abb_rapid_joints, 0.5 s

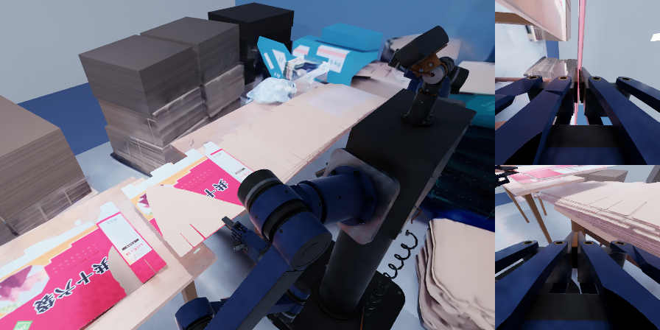R joints -74 34 -136 -60 50 102, 243 -179 61, 61 62 -49, 71 -70 0, 0. L joints 85 67 -90 82 100 137, 321 288 88, 100 -4 1, -1 3 100, 2. Camera -173 690 887, 53 -55 -65, -71 -70 0
T_ROB_R: MoveAbsJ [-73.7,33.8,-135.7,-60.2,49.9,102.0], vmax, fine, tool0;
T_ROB_R: g_MoveTo 0.0;
T_ROB_L: MoveAbsJ [85.2,66.7,-90.0,81.9,100.1,137.5], vmax, fine, tool0;
T_ROB_L: g_MoveTo 1.8;

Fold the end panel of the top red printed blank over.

T_ROB_R: MoveAbsJ [-75.8,33.3,-132.4,-64.7,48.2,106.2], vmax, fine, tool0;
T_ROB_L: MoveAbsJ [87.6,42.7,-93.5,80.1,98.5,117.4], vmax, fine, tool0;
T_ROB_L: g_MoveTo 0.0;
